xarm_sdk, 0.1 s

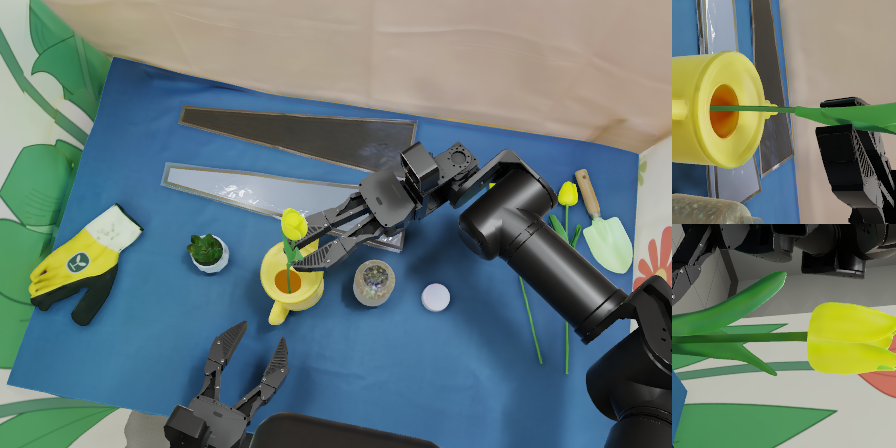R 323 98 204, -65 76 -9, 76 64 -8, 20. L 209 133 127, 90 -20 -38, -21 -98 0, 56. Camera 154 12 1011, 27 5 -96, 18 -98 0
right.set_servo_cartesian([323.0, 98.0, 204.3, -141.4, -83.0, 91.7])
right.set_gripper_position(155)
left.set_servo_cartesian([209.5, 133.3, 126.6, 179.8, -67.7, -12.0])
left.set_gripper_position(438)

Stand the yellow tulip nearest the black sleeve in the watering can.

right.set_servo_cartesian([322.9, 98.0, 194.4, -134.4, -82.9, 84.9])
right.set_gripper_position(0)
left.set_gripper_position(439)
